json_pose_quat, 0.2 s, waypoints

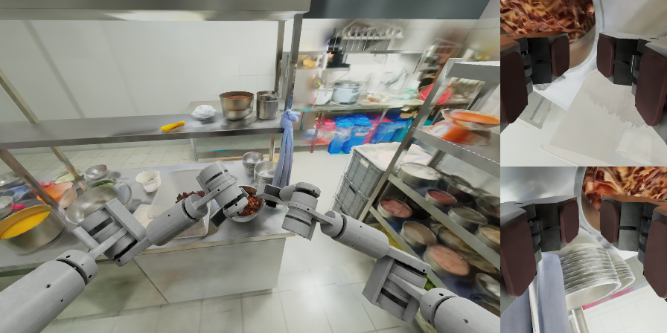R 680 -60 122, 64 21 -74, 10 93 35, 30. L 629 130 118, 65 20 -73, -61 71 -35, 36. Base. Camera 54 -1 769, 82 1 -58, 0 -100 -1
{"right": {"position": [0.680, -0.060, 0.122], "rotation": [0.330, 0.108, 0.925, 0.153], "gripper": 0.030}, "left": {"position": [0.629, 0.130, 0.118], "rotation": [0.363, -0.378, 0.850, -0.043], "gripper": 0.036}, "base": [0.000, 0.000, 0.000]}

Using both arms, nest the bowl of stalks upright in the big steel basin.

{"right": {"position": [0.688, -0.056, 0.104], "rotation": [0.332, 0.108, 0.925, 0.148], "gripper": 0.044}, "left": {"position": [0.637, 0.133, 0.098], "rotation": [0.367, -0.375, 0.850, -0.045], "gripper": 0.039}, "base": [0.000, 0.000, 0.001]}
